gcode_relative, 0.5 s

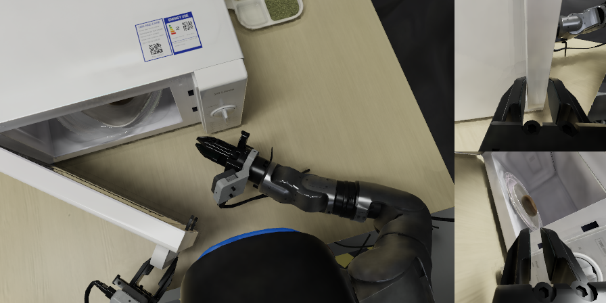R 282 25 116, 66 74 -8, 44 -29 85, 12. L 99 131 113, 66 -73 -15, -74 -67 -1, 22. Camera 109 22 708, 24 -6 -97, -26 -97 0

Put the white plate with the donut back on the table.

T1 G91 G1 X4.7 Y14.4 Z-3.2 A-8.9 B-3.6 C0.8 S11.7
T2 G91 G1 X-17.4 Y20.9 Z0.7 A-0.3 B-0.6 C-1.8 S0.0
